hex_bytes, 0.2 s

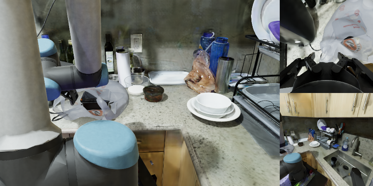R -326 420 781, -8 89 45, 97 17 -16, 85. Camera 511, 0 44 90, 100 0 0

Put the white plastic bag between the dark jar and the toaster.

7FD80476280080080000B
